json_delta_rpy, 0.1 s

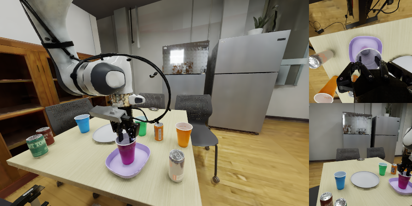R 436 -79 114, -1 1 -100, 18 98 1, 54. Camera 101 -292 388, 94 22 -27, 22 -97 -3

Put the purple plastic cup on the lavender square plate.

{"arm": {"position": {"x": 0.3, "y": -0.1, "z": 0.3}, "grip": 0.35}}
